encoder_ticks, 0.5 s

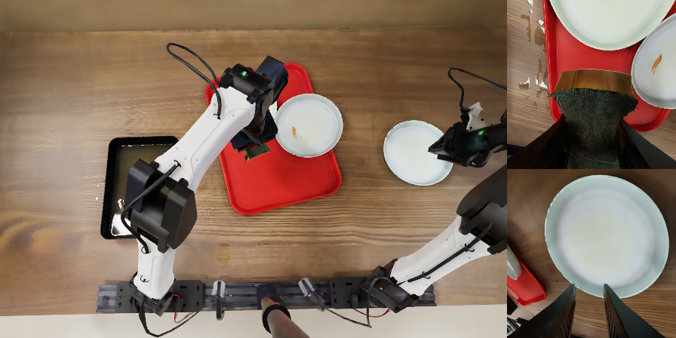R joints -39 120 95 -73 -21 -16, 325 -429 83, 13 37 -92, -39 -83 -39, 30. L joints -33 119 108 -78 1 -53, 340 26 133, 0 -3 -100, 38 -92 3, 45. Camera 32 30 894, 30 -1 -95, -2 -100 0
1601,3411,3126,1215,1804,1871,30,1671,3406,3281,1161,2055,1441,45

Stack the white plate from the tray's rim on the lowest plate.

1738,3362,3101,1244,1838,1926,31,1671,3406,3281,1161,2055,1441,41
